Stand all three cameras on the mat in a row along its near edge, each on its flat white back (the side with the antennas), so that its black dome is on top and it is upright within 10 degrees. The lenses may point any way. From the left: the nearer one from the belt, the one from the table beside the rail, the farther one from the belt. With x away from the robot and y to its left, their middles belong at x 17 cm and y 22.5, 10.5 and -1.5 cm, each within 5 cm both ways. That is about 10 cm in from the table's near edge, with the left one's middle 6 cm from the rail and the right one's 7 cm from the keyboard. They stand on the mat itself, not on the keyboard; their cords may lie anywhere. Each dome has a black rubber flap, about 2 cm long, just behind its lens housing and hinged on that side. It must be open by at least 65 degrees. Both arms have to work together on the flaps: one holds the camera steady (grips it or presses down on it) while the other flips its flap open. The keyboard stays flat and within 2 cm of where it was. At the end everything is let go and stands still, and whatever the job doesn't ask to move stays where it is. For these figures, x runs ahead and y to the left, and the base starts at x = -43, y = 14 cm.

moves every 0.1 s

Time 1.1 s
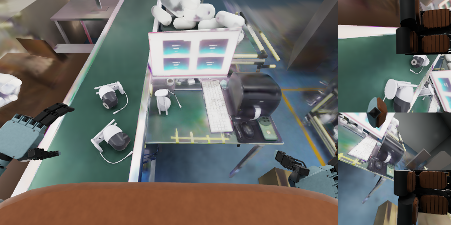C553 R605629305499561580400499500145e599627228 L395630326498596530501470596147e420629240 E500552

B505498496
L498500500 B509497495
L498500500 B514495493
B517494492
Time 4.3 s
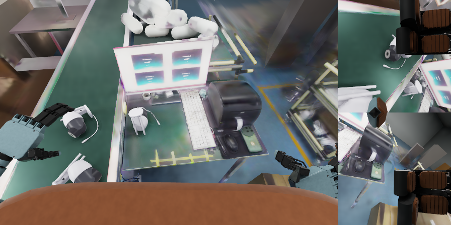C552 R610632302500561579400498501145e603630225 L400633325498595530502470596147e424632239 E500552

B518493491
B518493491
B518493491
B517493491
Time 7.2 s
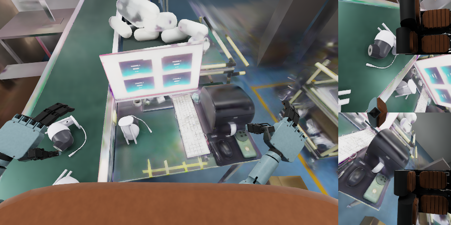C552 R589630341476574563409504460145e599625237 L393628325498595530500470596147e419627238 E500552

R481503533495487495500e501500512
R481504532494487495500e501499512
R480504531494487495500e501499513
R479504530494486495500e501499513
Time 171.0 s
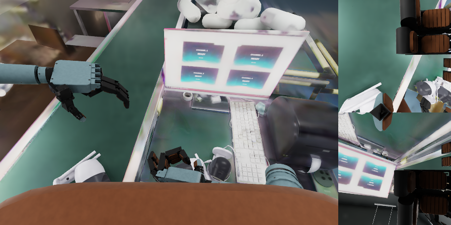C552 R510621302526526593595512470116e597626235 L446597331485597483577522560119e349542282 E500552

R480469499503496513500e500500510
R479464498503496515500e500500513
R480458497503496516500e499500514
R481454497502496518500e499499516
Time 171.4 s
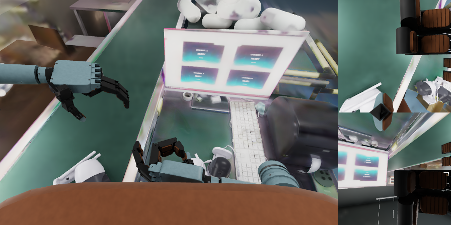C552 R501604301514527595591535477117e597626240 L446597331485597483577522560119e349542282 E500552

R483451497501496520500e499499517
R486450497500496520500e499498518
R490449498498496521500e499497520
R494449500496497521500e499496520
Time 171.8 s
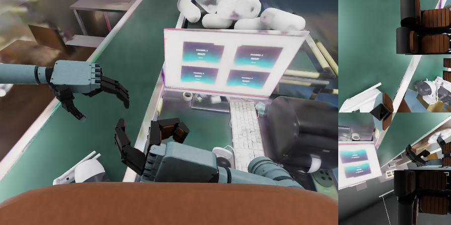C552 R496584300501530595578559481117e596625247 L446597331485597483577522560119e349542282 E500552

R498452503495498521500e499496521
R501454507493499521500e499495521
R503461511490499519500e499494522
R505466515489500517500e499493523
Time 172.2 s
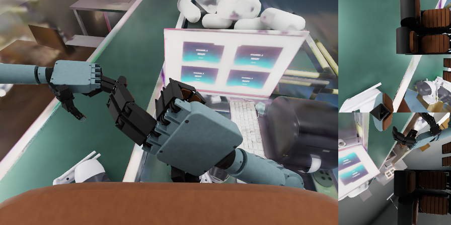C552 R497564303489538592557578474117e596623256 L446597331485597483577522560119e349542282 E500552

R506475520486501516500e499492522
R507481526486503514500e500491522
R507490530485505511500e499490521
R509498540481508509500e502487527
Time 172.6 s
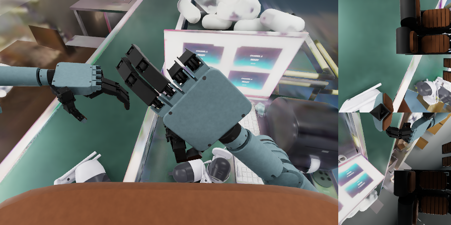C552 R499558313481555581539580455117e593621261 L446598332485597483577522560119e349543283 E500552

R509508545477509507500e505486538 L500498499
R510523550474512505500e508489550 Le501504498
R511533549473513502500e514487563 L500504500e501509498
R506536534477510498500e535478583 L500507501
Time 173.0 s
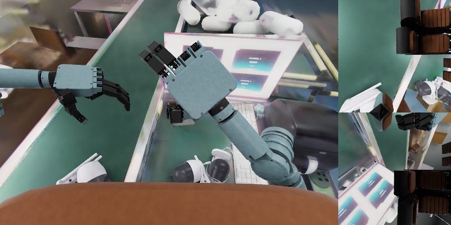C552 R500570329489580560527560425117e577619250 L443600330485597483577522560119e346543282 E500552

R506539527479509495500e552472603 L500503499
R508544522479510493500e565473624 Le501506497
R512547518479510490500e576478646 Le501511496
R514547513479510490500e592485670 L500504500e501517495
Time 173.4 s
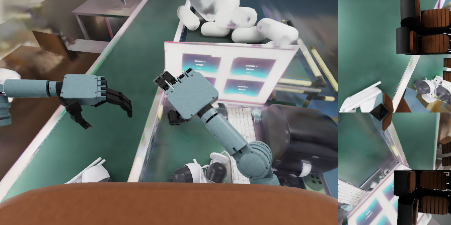C552 R500601336507594534521532408117e559617234 L438609327485597482577522560119e341549280 E500552

R518546509481511488500e608496691 L500507499e500523493
R524545506481512483500e613502704 L500508499e499528492
R526540501480514481500e612505714 L500509499e499533490
R527534498480516480500e611509723 L500509500e498538489
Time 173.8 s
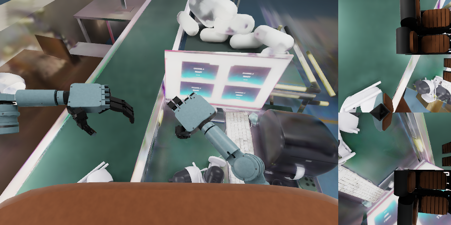C552 R518630339525595516516512402117e566616230 L445617328486597482577523560119e350553282 E500552

R528529496479518478500e611514733 L500510499e497543487
R528523494478519476500e610518742 L500510499e495548486
R526517493477519475500e609524751 L500510500e494552484
R523511493476519475500e609530760 L500510500e492556483
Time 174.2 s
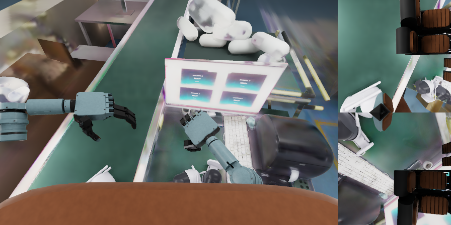C552 R528656336541591507508504400117e563621224 L442631327486597482577523560119e348563282 E500552

R520506493475520476500e609537766 L500510499e490561481
R516502494475520477500e608545772 L500510499e488565479
R520503494474521475500e608548774 L500511500e488568479
R508497495474520479500e608552779 L500508500e486568478
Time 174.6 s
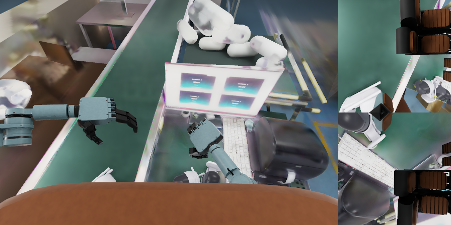C552 R539665333552586501502500400117e564619221 L444635328485597482577522560119e351564285 E500552

R505494498475519480500e608557781 L499508500e485570478
R505494498475519480500e608557781 L500507500e485570477
R505494498475519480500e608557781 L500505500e485569477
R505494498475519480500e608557781 L500503500e484567477
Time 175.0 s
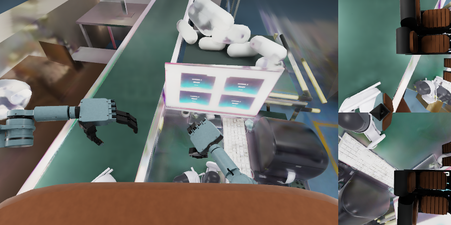C552 R539665333552586501502500400117e564619221 L444637327486597482577522560119e351565285 E500552

R505494498475519480500e608557781 Le484567477
R505494498475519480500e608557781 Le484566477
R505494498475519480500e608557781 Le484566477
R505494498475519480500e608557781 Le484566477
R505494498475519480500e608557781 Le484566477
R505494498475519480500e608557781 Le484566477
R505494498475519480500e608557781 Le484566477
R505494498475519480500e608557781 Le484565477
R505494498475519480500e608557781 Le484565477
R505494498475519480500e608557781 Le484565477
R505494498475519480500e608557781 Le484565477
R505494498475519480500e608557781 Le484565477
R505494498475519480500e608557781 Le484565477
R505494498475519480500e608557781 Le484565477
R505494498475519480500e608557781 Le484565477
R505494498475519480500e608557781 Le484565477
R505494498475519480500e608557781 Le484565477
R505494498475519480500e608557781 Le484565477
R505494498475519480500e608557781 Le484565477
R505494498475519480500e608557781 Le484565477
R505494498475519480500e608557781 Le484565477
R505494498475519480500e608557781 Le484565477
R505494498475519480500e608557781 Le484565477
R500499501500500500500e500500500
R499495503502500501500e502501501
R498491505503500501500e504502501
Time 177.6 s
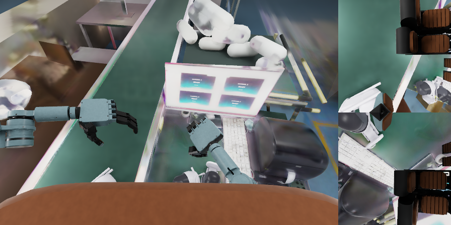C552 R538663334550586502502501400117e565619221 L444637328485597482577522560119e351566285 E500552

R498489507504499501500e505502502
R499485509506499501500e506503503
R498484509505500503500e508504503
R499484509505500503500e509504504
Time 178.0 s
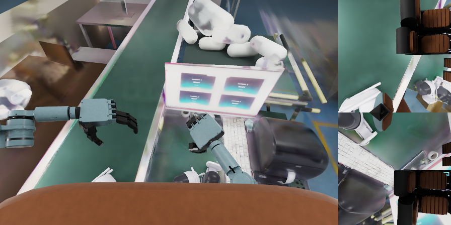C552 R538657337548587509502509400117e568620222 L444637328485597482577522560119e351566285 E500552

R500484510506500502500e511505504
R500486508505500502500e512505504
R501488507505500502500e512504504
R503491506504500502500e512504504
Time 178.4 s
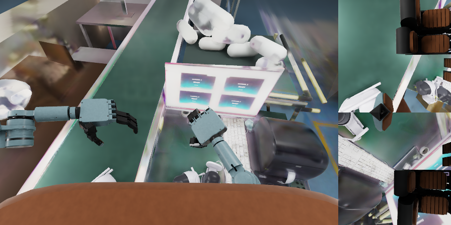C552 R538651341544588515501517401117e572623224 L444637328485597482577522560119e351566285 E500552

R503496504e512503504
R503500502500501501500e512503504
R506503501500501499500e515504505
R506508499498501498500e518504506
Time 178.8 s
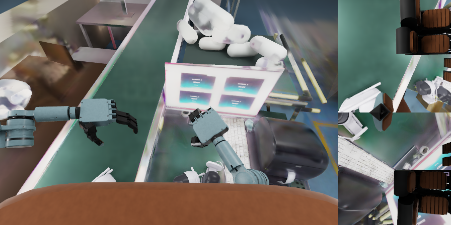C552 R539652341544589515500516401117e575623225 L444637328485597483577522560119e351565285 E500552

R504512497496501499500e521505507
R504513495495500498500e523510508 L500498500
R505517494494499498500e526517509 Le498504499
R504518493494499498500e529521510 L500502500e497507499
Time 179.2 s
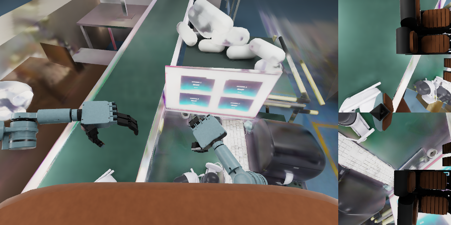C552 R540663341545589508499509400117e574625227 L443641330485597482578522559119e351569289 E500552

R504517493495500498500e531522511 L500504500e497508499
R503516493495500498500e534523512 L500503500e497508499
R503513494496499498500e536525513 Le496508498
R502509495497499498500e538527514 Le496508498
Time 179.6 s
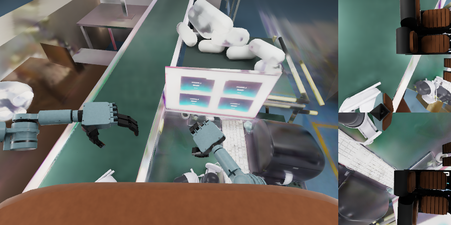C552 R543668337548588502501502400117e577622226 L445639329485597482578522559119e353566288 E500552

R501506497e538527514 Le496509498
R500502499e538528514 Le495508498
Re538528514 Le495509498
Re538528514 Le495509498
Re537528514 Le495508498
Re537529514 Le495508498
Re537529514 Le495508498
R500498501e497499500
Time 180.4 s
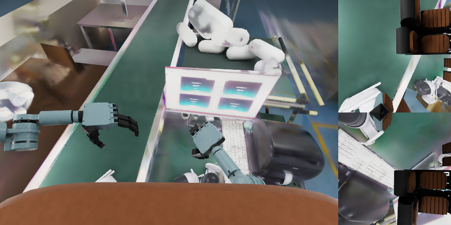C552 R544670337549587501501501400117e577622226 L445640329485597482578522559119e353566288 E500552

R499492505502500501500e498500501
R497484510505501502500e502501503
R498477514508501502500e505502505
R500471517510502502500e507502506
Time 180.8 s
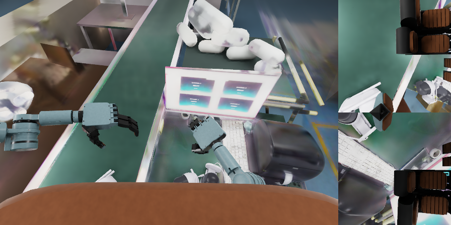C552 R543662341547588508500510400117e578622228 L445640329485597482578522559119e353566288 E500552

R501468517511503502500e508502507
R502467517511503503500e511503508
R504470515509504504500e514503510
R507472513508505503500e512503510
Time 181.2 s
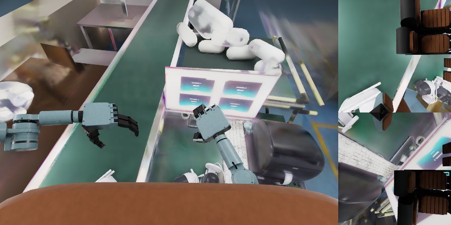C552 R545648348544588519493525403118e582623231 L445640329485597482578522559119e353566288 E500552

R509477510507506503500e512502509
R513483508505507502500e512502510
R515490505502508501500e512501510
R516498502499508500500e511501510
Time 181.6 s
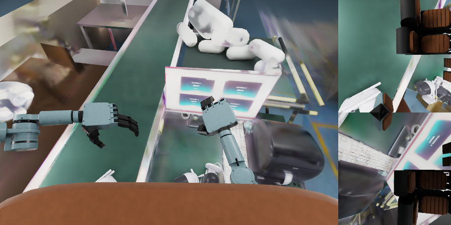C552 R551642351545587519481530407118e587624235 L445640329485597482578522559119e353566288 E500552

R516506498497508499500e511501509
R517511496495508498500e511500509
R517516494493507496500e510500508
R516518492492506496500e509500507
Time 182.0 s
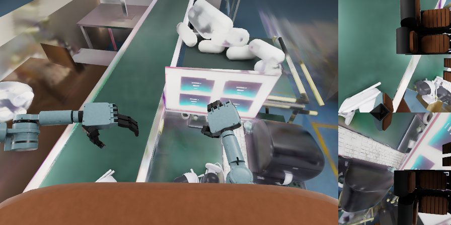C552 R559647349550586505471523407118e591624239 L445640329485597482578522559119e353566288 E500552

R514519490492505495500e508500506
R513518490493504495500e507500505
R511515491494503496500e506500504
R508511493495502497500e504500503
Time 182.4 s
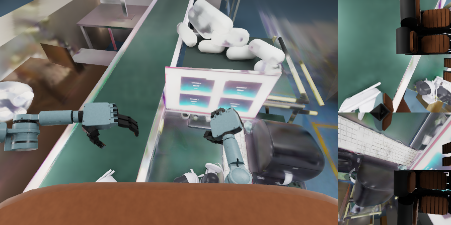C552 R564654345555583494467516407117e594624241 L445640329485597482578522559119e353566288 E500552

R504506496497501498500e502500502
R501502498e500500501
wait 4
B495501503
B490503507
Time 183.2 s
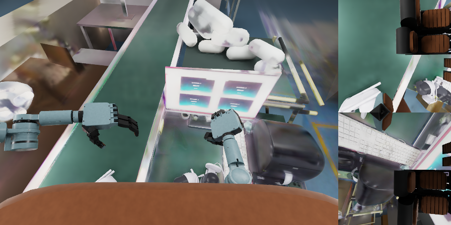C552 R564655344557582492466514407117e594624241 L445640329485597482578522559119e353566287 E500552

B486504510
B483505512
B483506513
B483506514
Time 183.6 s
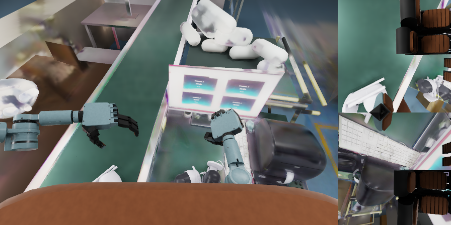C553 R565658342557582492467514406117e596627239 L446643326486597482577522560119e355569284 E500552

B483507514
B483507514
B482506514
B482506514
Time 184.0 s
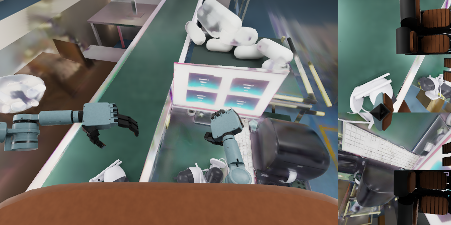C552 R562656342557582493469514406117e594624240 L443641325486597482576522561119e352567282 E500552

B482506514
B483506514
B483506514
B483506514
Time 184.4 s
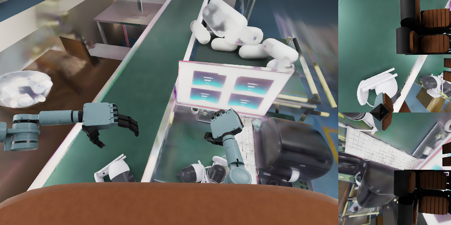C552 R564658345557582492466514407117e594627242 L445643330485597482578522559119e353569289 E500552

B483507514
B483507514
B483507514
B483506514
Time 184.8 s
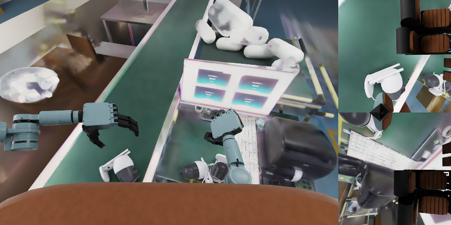C552 R561656345557582492467514407117e591625243 L442641331485597482577522559119e350567289 E500552

B483506514
B483506514
B483506514
B483506513
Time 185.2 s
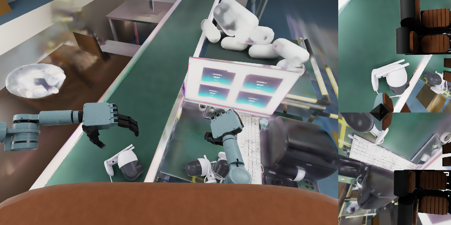C552 R559656342557582492466514407117e588624239 L440640328485597482578522559119e348567287 E500552

B483506513
B483507514
B482507514
B482507514
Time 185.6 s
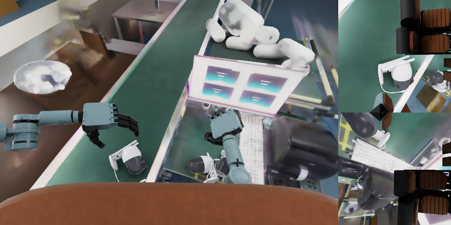C552 R563657344557582492466514407117e593625241 L444641329485597482578522559119e352568288 E500552

B482506514
B483506514
B483506514
B488504510
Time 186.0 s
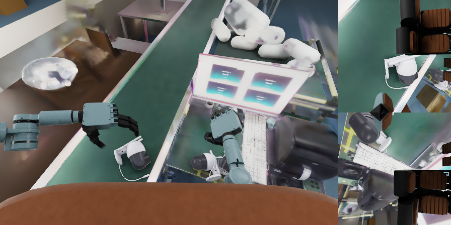C552 R565658343556582491465514407117e593626240 L445642330485597483578522558119e353569290 E500552

B492503506
hold
hold
hold
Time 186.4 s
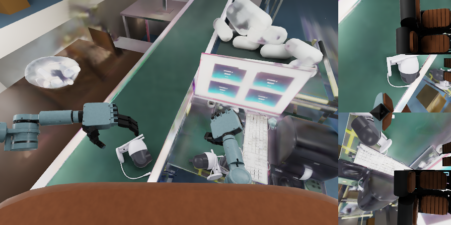C552 R560657346556582491465514407117e589626243 L441642332485597483578522558119e349568292 E500552

hold
R496504498498499500500
R491507496496498500500
R489507495495498500500
R489507495495498500500
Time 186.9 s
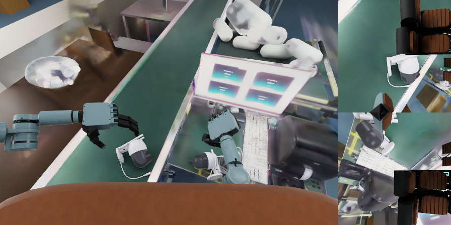C552 R557660344557581488468509406117e587625243 L441642332485597483578522558119e349568292 E500552

R489508495495498500500
R489508495495498500500
R492506496497498500500
R492505496497498500500
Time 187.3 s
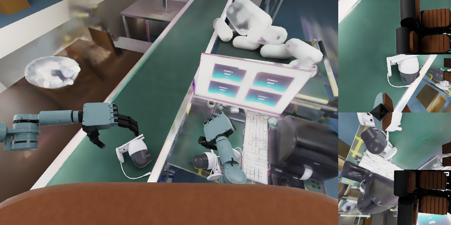C552 R554662343558580485470503405117e584625243 L441642332485597483578522558119e349568292 E500552

R490507495495498499500
R488507495495498500500
R488507496496498500500
R489508495496498500500
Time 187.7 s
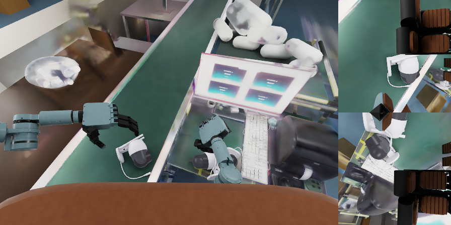C552 R549666341559579481473497404117e581625243 L441642332485597483578522558119e349568292 E500552

R489507495495498500500
R492505496496498499500
R492506496497498500500
R491508495496498500500e500499508
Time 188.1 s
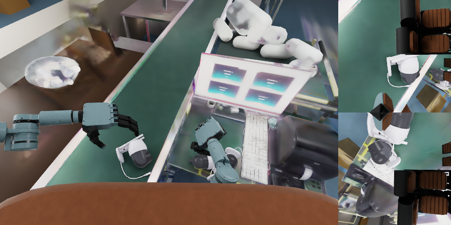C552 R544669338560577478477490403117e579624244 L441642332485597483578522558119e349568292 E500552

R490508496495498500500e500498511
R490508497496498499500
R490508496496498499500
R489508495496498500500
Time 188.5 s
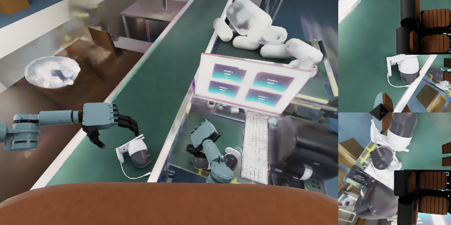C552 R541673336561575474479483404117e578623247 L441642332485597483578522558119e349568292 E500552

R492509496497498500500
R495510498498499499500e504499510
R497510499498499500500e505499512
R499508500
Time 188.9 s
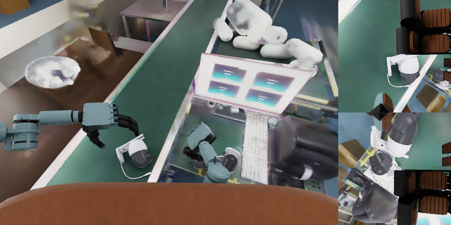C552 R538676336561574473482480404117e578622250 L441642332485597483578522558119e349568292 E500552

R498508498499500499500
R497508498498500499500
R497505499
R499505500
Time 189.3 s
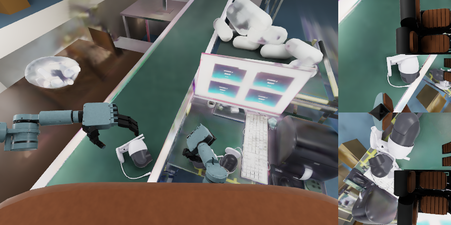C552 R537680335562573472482478404117e577622251 L441642332485597483578522558119e349568292 E500552

R500506500e505500505
R500505500e505500506
R501504501
R500505501
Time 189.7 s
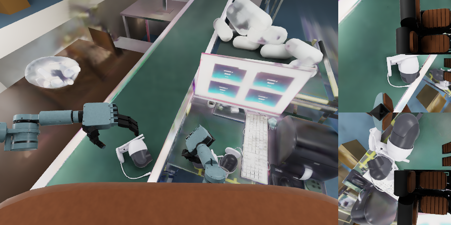C552 R536682335562573472482478404117e578622252 L441642332485597483578522558119e349568292 E500552

R500504501
R500503500
R500503500
R500503500
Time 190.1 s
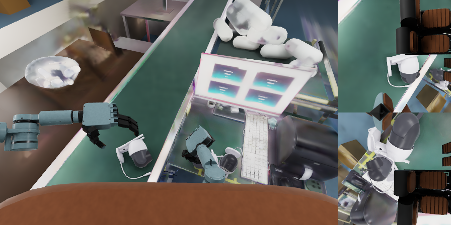C552 R537683335562573472482478404117e578622252 L441642332485597483578522558119e349568292 E500552

R500503500
R500503500
R501502500
R500502500
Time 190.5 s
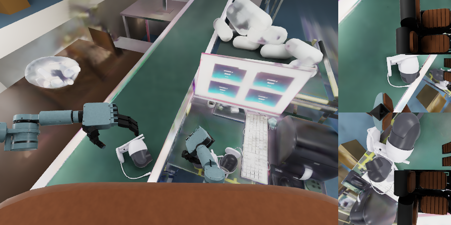C552 R537684335562573472482478404117e578622253 L441642332485597483578522558119e349568292 E500552

R500503500
R500502500
R500502500
R500502500
